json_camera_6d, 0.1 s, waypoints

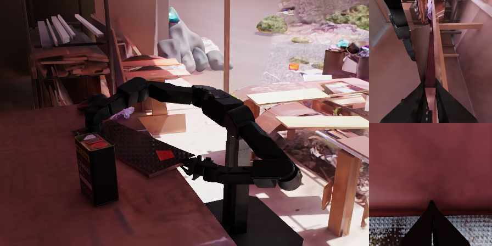R -432 126 1978, 2 94 35, -68 -24 69, 0. L -15 182 1832, -83 -20 52, -1 94 35, 19. Base. Camera 808, 0 -94 -34
{"right": {"position": [-0.432, 0.126, 1.978], "rotation": [-0.736, 0.249, -0.629, -0.676, -0.245, 0.695], "gripper": 0.000}, "left": {"position": [-0.015, 0.182, 1.832], "rotation": [0.561, -0.286, 0.777, -0.009, 0.936, 0.351], "gripper": 0.019}, "base": [0.000, 0.000, 0.000]}

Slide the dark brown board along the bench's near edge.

{"right": {"position": [-0.428, 0.123, 1.986], "rotation": [-0.709, 0.253, -0.658, -0.705, -0.230, 0.671], "gripper": 0.000}, "left": {"position": [-0.014, 0.184, 1.827], "rotation": [0.574, -0.281, 0.769, -0.008, 0.937, 0.349], "gripper": 0.000}, "base": [0.000, 0.000, 0.000]}
